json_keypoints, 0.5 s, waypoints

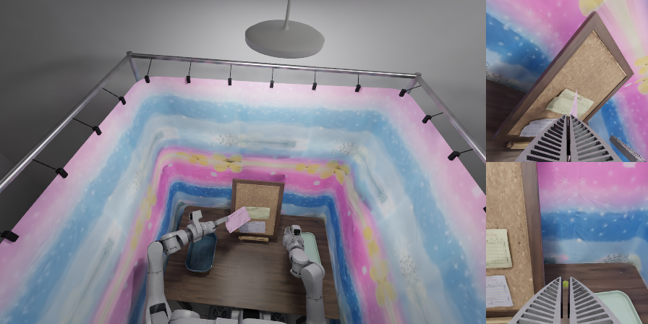R 553 -182 254, 78 -3 -63, -3 -100 2, 8. L 541 182 323, 64 -64 -43, -12 -63 76, 1. Camera -47 70 1460, 66 4 -75, 9 -100 3
{"right": {"points": [459.4, -178.3, 329.1, 553.2, -167.8, 253.8, 552.5, -195.9, 254.2]}, "left": {"points": [464.6, 258.1, 374.4, 540.3, 175.3, 330.8, 542.7, 188.4, 314.9]}}

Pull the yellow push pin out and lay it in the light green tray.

{"right": {"points": [444.3, -228.8, 286.7, 534.2, -218.8, 206.7, 533.7, -244.9, 207.1]}, "left": {"points": [419.4, 286.4, 353.5, 502.4, 217.1, 300.3, 500.5, 229.7, 284.8]}}
